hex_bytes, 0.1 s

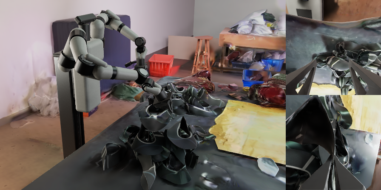R 146 654 1546, 51 85 12, 83 -45 -34, 5. L -12 648 2129, 3 100 -1, 27 0 96, 70. Camera 887, 0 34 94, 100 0 0

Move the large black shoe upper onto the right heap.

79F7A38AA80D7FD801FFF800800800800800800333
